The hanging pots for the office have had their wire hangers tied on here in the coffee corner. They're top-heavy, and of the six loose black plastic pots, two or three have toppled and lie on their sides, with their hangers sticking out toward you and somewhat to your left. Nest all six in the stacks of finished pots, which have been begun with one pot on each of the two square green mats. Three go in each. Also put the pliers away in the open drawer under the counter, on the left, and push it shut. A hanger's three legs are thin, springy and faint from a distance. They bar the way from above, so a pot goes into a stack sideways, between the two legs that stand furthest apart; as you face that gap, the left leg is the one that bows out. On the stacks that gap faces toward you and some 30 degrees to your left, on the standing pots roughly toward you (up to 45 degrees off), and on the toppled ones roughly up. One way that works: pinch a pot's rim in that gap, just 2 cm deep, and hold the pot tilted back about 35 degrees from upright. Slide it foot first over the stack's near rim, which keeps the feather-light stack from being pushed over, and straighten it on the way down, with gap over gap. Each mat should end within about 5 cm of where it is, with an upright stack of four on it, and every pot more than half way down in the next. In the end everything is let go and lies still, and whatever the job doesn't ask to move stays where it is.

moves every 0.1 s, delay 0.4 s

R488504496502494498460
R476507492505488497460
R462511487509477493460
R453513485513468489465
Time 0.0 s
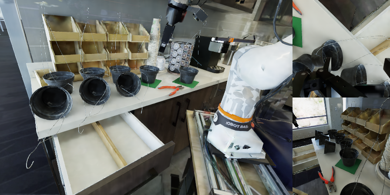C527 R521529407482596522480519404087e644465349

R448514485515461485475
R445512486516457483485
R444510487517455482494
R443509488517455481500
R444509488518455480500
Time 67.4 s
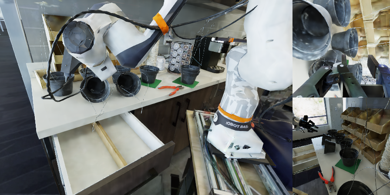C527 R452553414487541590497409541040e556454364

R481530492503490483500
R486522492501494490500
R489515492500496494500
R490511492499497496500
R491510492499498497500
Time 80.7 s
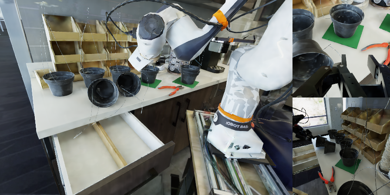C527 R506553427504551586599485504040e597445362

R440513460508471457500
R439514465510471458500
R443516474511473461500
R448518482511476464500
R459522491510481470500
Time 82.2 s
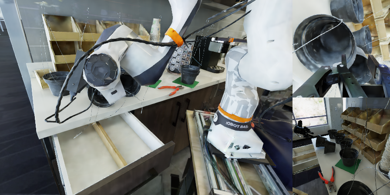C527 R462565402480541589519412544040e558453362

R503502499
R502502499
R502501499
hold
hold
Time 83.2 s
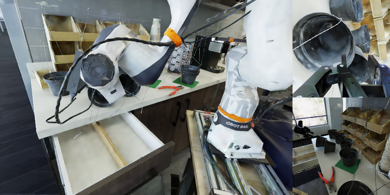C527 R463565403482540590517412543040e557453362

R491516537498492500500
R493516531498494500500
R494515522499495500500
R495511511499495501500
R494508504499495501500
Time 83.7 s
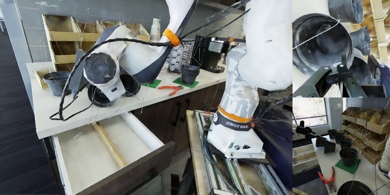C527 R461566410480541589516412544040e557453364

R494505501499496502500
R494504500499496502500
R494504500499496502460
R494504500499496502460
R494504500499496502463
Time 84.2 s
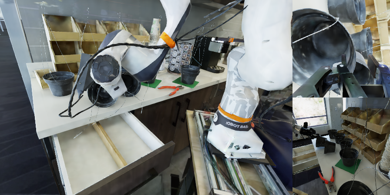C527 R461569416479541589514412545040e555454366

R496503500499497502472
R499503500499499502482
R501501499500499501492
R502500498
R502500498
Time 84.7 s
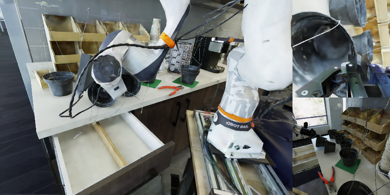C527 R459570417477542588513412546008e555454367

R502500498
R503500498
R503500498
R503500499
R503500499
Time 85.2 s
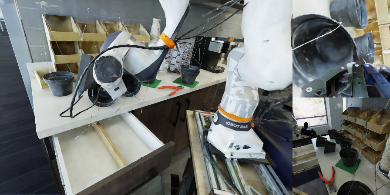C527 R459570417476542588514412546001e555454367

R503500499
R503500499
R503500500
R502500500
hold
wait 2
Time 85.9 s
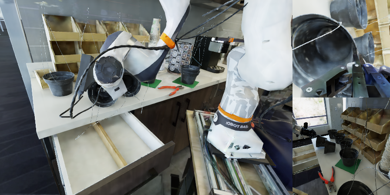C527 R459570416475542587514412546001e555454366

R493495495499502502498
R486490489498503504498
R483477484493508510498
R481464480489513516498
R488455485487517521499
R496450491485519524498
R507452498485520524498
R514456503485520524498
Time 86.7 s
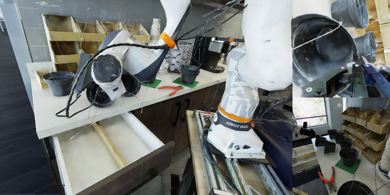C527 R457567412477545586525417550001e558453366

R512469504489514517498
R508482504493508511499
R504492504495504505498
R501497502496503503499
R499498502497502502498
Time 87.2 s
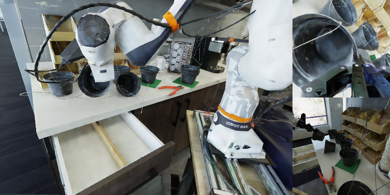C527 R459552411483552584555434552001e566449365

R498497503497502502498
R497496503498501502498
R497495502
R497496500
R498497498
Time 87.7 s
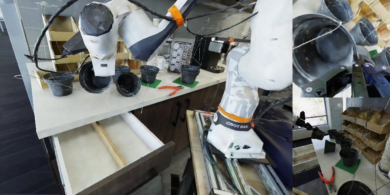C527 R461552411483553583558437552001e569448364

R498499498
R498500499
hold
hold
hold
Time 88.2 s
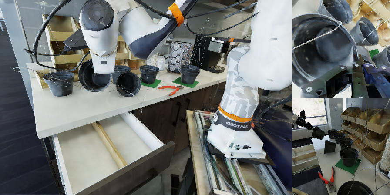C527 R461551411483554582559439552001e570448365

R509492504496507506499
R519482508492513513499
R535471516488522521499
R547462522486528527499
R561461528486532531498
R571463531486534532499
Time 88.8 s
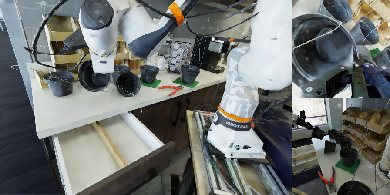C527 R462550412485556582564443551001e573447365

R579470534488536533499
R583475535489537532499
R587482537491539532499
R589486538492540531499
R592492539494540530499
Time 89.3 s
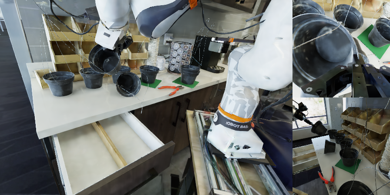C527 R479536423496565576594477524001e591445364

R594497540496540529499
R595504538499540528499
R595509537501539527499
R594515535504537526499
R593518536507536524499
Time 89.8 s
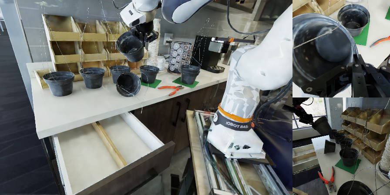C527 R508528440506572570596516475001e614448359

R590525534509533524499
R587530533510531524499
R583536531511528523499
R580540529512526522499
R570542526512522520499
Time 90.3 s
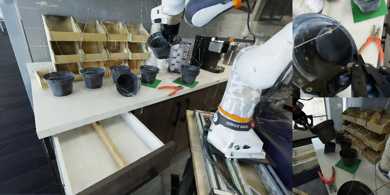C527 R543531456518573566563543435001e628454350

R560542523511519518499
R542536521508514514499
R528531521505510511499
R513523515502506506499
R504516511501503503499
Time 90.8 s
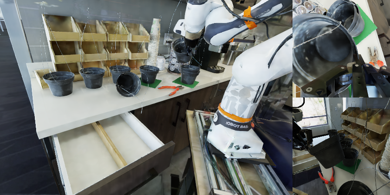C527 R574543468524568570525565428001e632458341

R499510508
R497507506
R497505505
R497505504
R497505503
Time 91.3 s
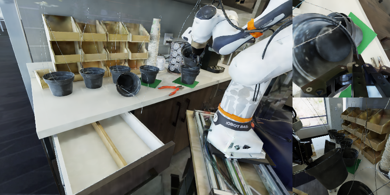C527 R582549472526567570511569429001e629457342

R498504502
R497502502
R497500501
R497499501
hold
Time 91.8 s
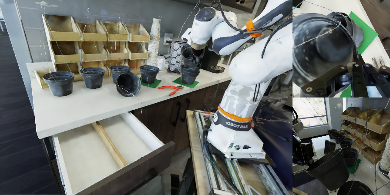C527 R582551473525567570511570430001e628456343

hold
hold
hold
hold
hold
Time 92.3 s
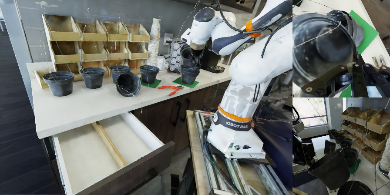C527 R581551474525567570512570430001e627455345

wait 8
R504501509
R506503519501502499499
R509507527501503499499
R507511532501503499499
R506518531
R505523529499500498499
R505527526498499498499
R505529524498498498499
R506529525497496497499
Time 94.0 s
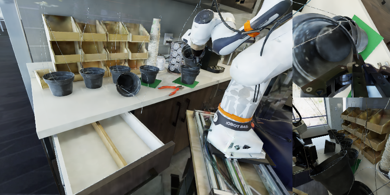C527 R585552480528565571509571431001e624452351

R508529527496495497499
R506525523493497499499
R504521519491499500499
R500514515490500502499
R497509511488500503499
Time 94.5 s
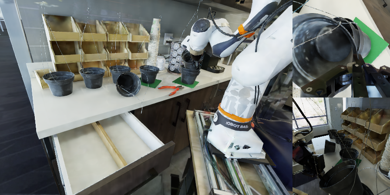C527 R589560488529565570513570430001e615448363

R497508507487500503499
R498507505487500504499
R499508503488500504499
R499508502488500504499
R499509502488500503499
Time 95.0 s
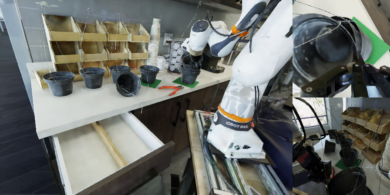C527 R590564493528572563511563423001e608446371

R497508503488500503499
R497507503488500503499
R497506504489500503499
R499505504489500503499
R500504504489501503499
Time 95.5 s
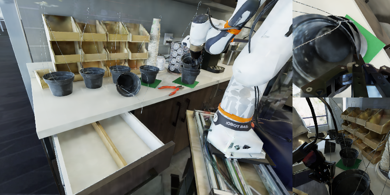C527 R591564494526581552507552415001e607446373

R501504503489501504499
R501504503489501504499
R501505503489501505499
R501506503489501506499
R501508503489502506499
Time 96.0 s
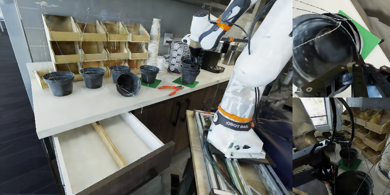C527 R590564496522588542503542409001e606447375

R501510503490503507499
R500511503491504506499
R500512503492505506499
R498511503493507504498
R497511502493508503499
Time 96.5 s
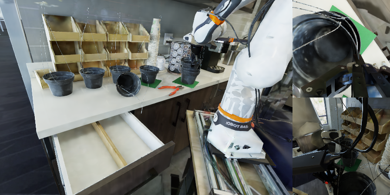C527 R590565497514594531496531405001e605447378

R497510503495509502498
R497510503496510501498
R498509503497509500498
R499509503498508500498
R500507502498506499498
